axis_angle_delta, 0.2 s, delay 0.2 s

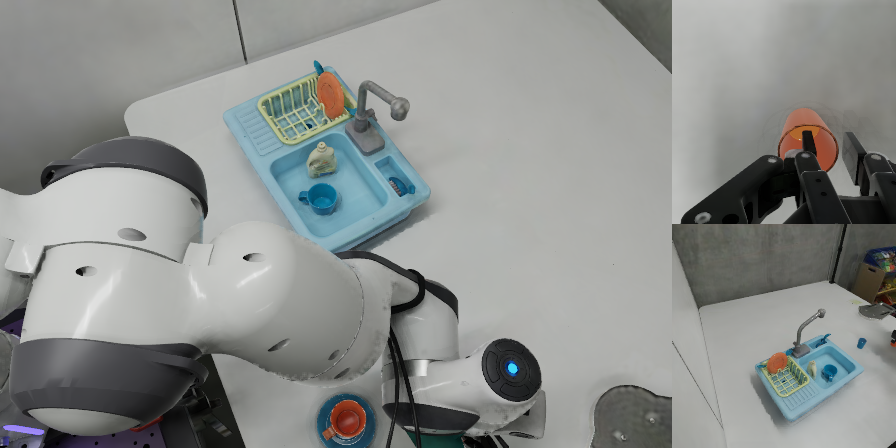R 573 -311 45, -1 0 -100, -9 100 0, 26. Camera 336 -362 984, 22 43 -87, 89 -45 0

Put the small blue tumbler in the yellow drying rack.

position: 0.1 0.4 3.8; rotation: -0.37 0.93 0.02 0.1; gripper: 2.7
